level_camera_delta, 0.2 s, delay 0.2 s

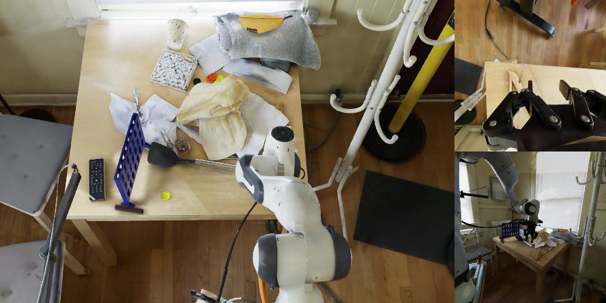R 142 1684 691, -6 99 -13, -99 -8 -11, 56. Camera 1835, 0 89 45, 100 0 0

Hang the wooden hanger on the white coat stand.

R502534562507481498494
